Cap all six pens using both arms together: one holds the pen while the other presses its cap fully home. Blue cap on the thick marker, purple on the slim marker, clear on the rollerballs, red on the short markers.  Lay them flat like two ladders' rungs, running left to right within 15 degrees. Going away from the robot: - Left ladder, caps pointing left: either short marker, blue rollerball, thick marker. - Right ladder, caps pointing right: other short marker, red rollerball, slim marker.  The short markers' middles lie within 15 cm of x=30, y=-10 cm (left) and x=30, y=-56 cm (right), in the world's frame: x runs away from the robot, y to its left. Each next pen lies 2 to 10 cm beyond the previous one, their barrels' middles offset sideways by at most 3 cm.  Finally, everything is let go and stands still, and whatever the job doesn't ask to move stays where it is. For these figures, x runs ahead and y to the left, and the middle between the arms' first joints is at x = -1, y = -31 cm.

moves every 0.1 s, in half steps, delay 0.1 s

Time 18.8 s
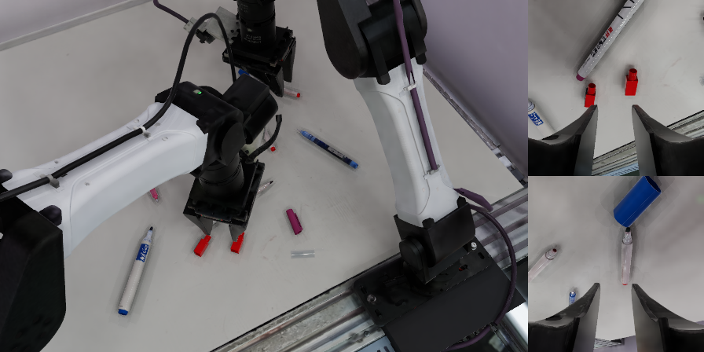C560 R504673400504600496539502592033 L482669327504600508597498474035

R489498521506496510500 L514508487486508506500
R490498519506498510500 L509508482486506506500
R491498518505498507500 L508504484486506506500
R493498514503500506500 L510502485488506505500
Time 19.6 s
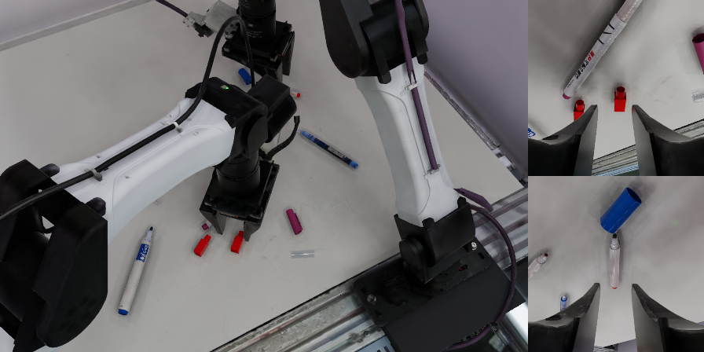C560 R503672403501600500537500593033 L486673329502600503596499472035

R500502496 L498488483494504503500
L499490484495504502500
L499490484495504502500
L500492487495504502500
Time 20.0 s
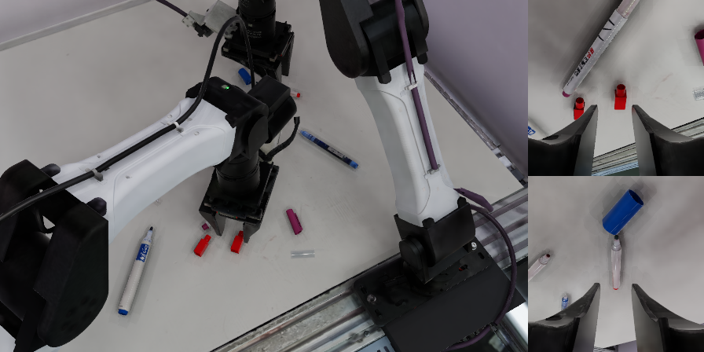C560 R503672403500600500537500593033 L486673328501600502596500472035

L500492491
L500494496
hold
L496502498
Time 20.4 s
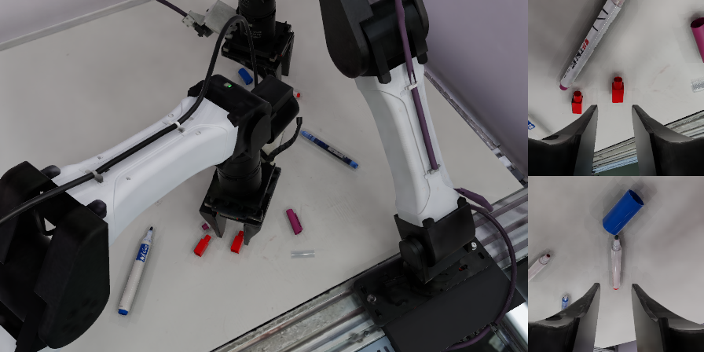C560 R503672403500600500537500593033 L486672327501600500596499470035

L498504499
hold
hold
hold
hold
hold
L498504499
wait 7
R503512499 L501512498
R503522499500502500500 L502520496500502500500
R506528497 L505526496
R505530498500504500500 L509524500
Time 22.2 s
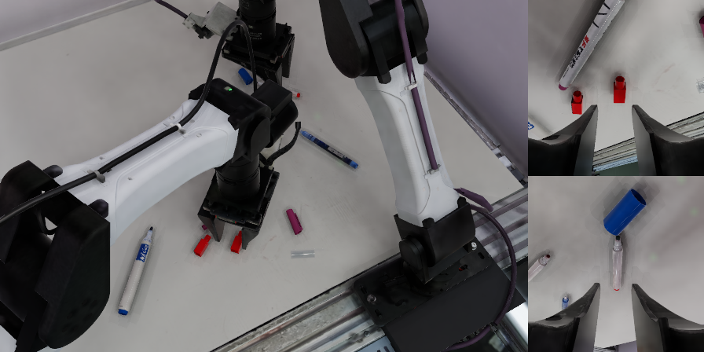C560 R503674402501600498537501593033 L485674325499600498595500470035

R503528504 L512520504
R499518506504504502500 L513512505504504497500
R498516508504504502500 L512510504
R499514506 L510510503
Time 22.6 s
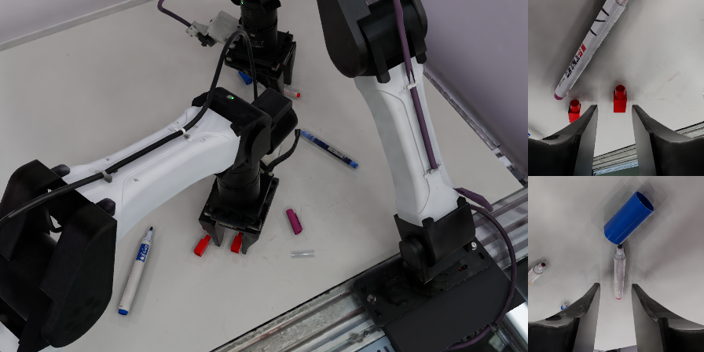C560 R504677401502600498538501593033 L486677325499600498595500470035

R499514506 L510510503
R500514504 L508510502
R501514503 L508510502
R501514503 L508510502
